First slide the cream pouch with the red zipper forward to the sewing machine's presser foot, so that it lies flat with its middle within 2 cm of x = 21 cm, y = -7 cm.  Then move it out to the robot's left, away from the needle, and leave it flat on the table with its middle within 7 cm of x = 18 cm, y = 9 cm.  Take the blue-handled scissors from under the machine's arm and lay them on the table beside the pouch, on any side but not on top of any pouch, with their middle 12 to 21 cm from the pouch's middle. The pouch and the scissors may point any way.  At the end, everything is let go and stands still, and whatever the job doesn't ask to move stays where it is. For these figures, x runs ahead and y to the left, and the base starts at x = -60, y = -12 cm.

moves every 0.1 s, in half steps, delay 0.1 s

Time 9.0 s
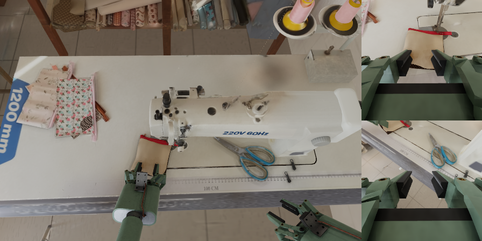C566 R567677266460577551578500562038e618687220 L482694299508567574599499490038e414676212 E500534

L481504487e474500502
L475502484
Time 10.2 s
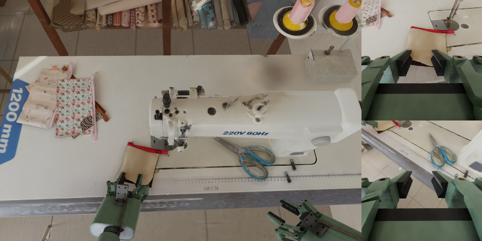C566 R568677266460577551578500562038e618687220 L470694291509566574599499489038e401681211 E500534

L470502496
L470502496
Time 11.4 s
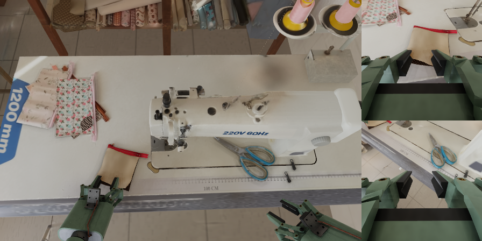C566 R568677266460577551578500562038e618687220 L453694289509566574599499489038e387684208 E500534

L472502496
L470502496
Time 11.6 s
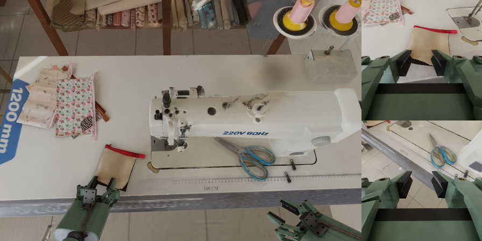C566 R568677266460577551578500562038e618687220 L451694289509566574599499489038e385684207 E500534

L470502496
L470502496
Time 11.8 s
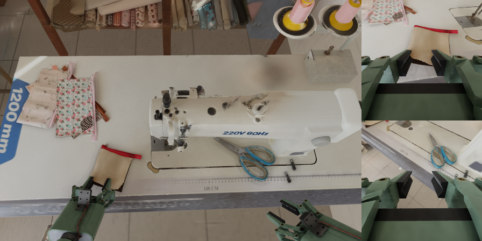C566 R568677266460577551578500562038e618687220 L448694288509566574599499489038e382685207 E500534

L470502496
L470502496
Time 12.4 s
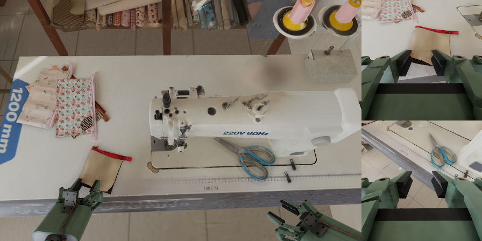C566 R568677266460577551578500562038e618687220 L440692287509567574599499489038e377684206 E500534

L493398480
L497434488e519468521
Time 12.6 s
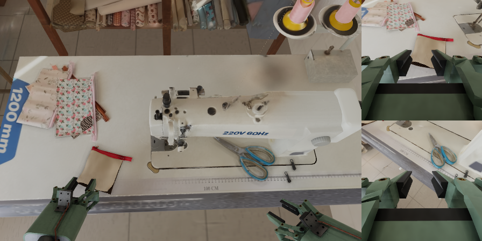C566 R568677266460577551578500562038e618687220 L439683286508567573599499490038e379679209 E500534

L500480498e512496505
hold
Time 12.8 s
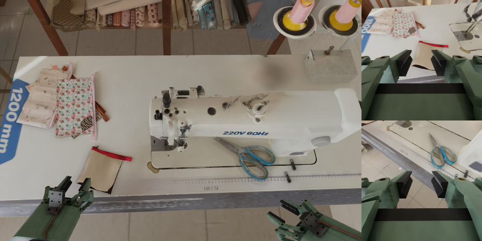C566 R568677266460577551578500562038e618687220 L439677285509567574599499490038e380676211 E500534

hold
hold
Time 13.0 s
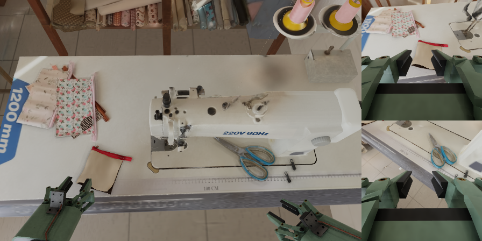C566 R568677266460577551578500562038e618687220 L439677285509567574599499489038e380676211 E500534

hold
R495502508500496500500e500502498
R488506525498488500500e498502498
R479512547498480500500e496502500
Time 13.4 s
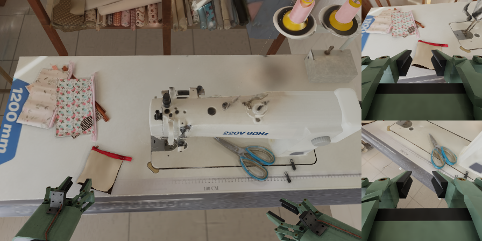C566 R567677268459577549577500564038e618687220 L439677285509567574599499489038e380676211 E500534

R474520566498476502500e494504500
R473530576498474502500e494504500
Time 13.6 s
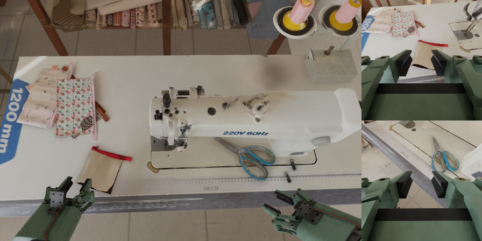C566 R565679274455577546571500571038e617687220 L439677285509567574599499489038e380676211 E500534

R475540577500474502500e494504500
R479546571500476500500e494504500
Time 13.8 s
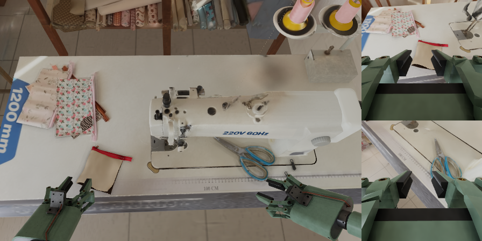C566 R562682282450577541563500578038e617688220 L439677285509567574599499489038e380676211 E500534

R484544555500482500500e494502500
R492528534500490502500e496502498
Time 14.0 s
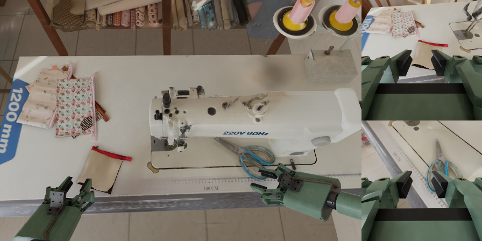C566 R560687289447577536556500583038e616688220 L439677285509567574599499489038e380676211 E500534

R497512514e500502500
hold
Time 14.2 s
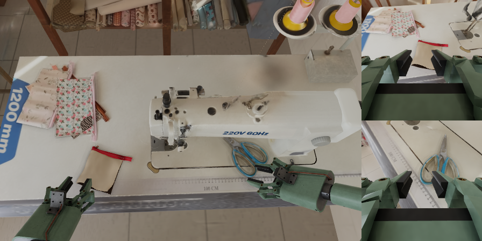C566 R559689292446576535554500584038e616688220 L439677285509567574599499489038e380676211 E500534

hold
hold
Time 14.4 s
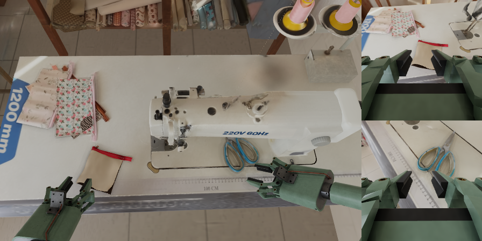C566 R559689292445576535554500584038e616688220 L439677285509567574599499489038e381676211 E500534

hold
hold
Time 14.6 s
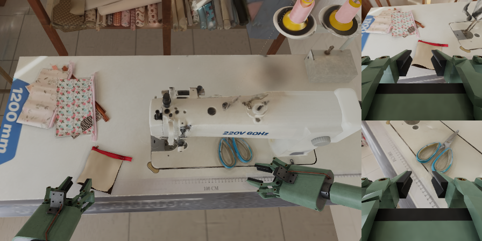C566 R559689292445576535554500584038e616688220 L439677285509567574599499489038e381676211 E500534

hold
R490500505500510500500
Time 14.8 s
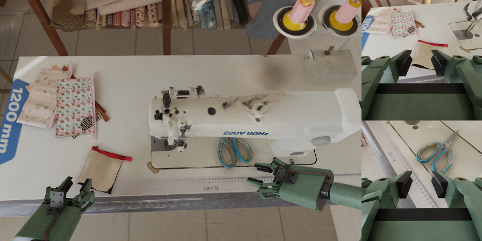C566 R559689292445576535554500584038e616688220 L439677285509567574599499489038e381676211 E500534

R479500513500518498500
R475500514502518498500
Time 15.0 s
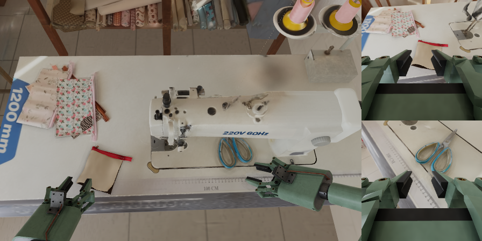C566 R558690293447576537558500581038e614688220 L439677285509567574599499489038e381676211 E500534

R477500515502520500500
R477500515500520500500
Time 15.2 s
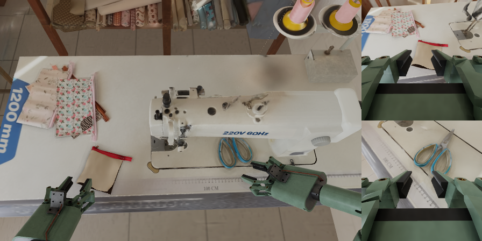C566 R556690294450577540562500578038e612689219 L439677285509567574599499489038e381676211 E500534

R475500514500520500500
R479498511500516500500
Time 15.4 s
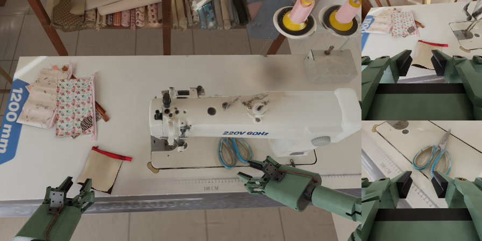C566 R554690295453577544568500573038e609690219 L439677285509567574599499489038e381676211 E500534

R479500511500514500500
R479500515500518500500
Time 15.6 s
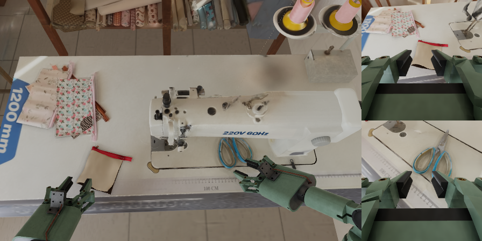C566 R551690297456577547574500567038e606690219 L439677285509567574599499489038e381676211 E500534

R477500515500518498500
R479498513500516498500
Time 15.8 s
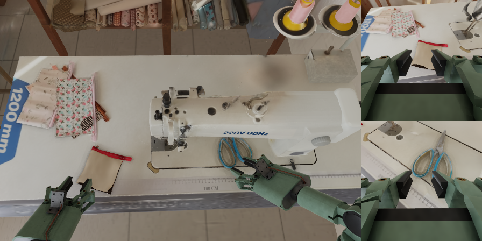C566 R549690298460577550579500562038e603690219 L439677285509567574599499489038e381676211 E500534

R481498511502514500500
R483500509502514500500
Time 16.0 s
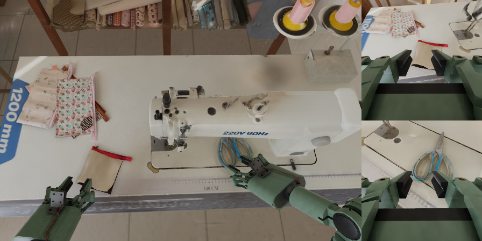C566 R547690300463577553582500557038e600689220 L439677285509567574599499489038e381676211 E500534

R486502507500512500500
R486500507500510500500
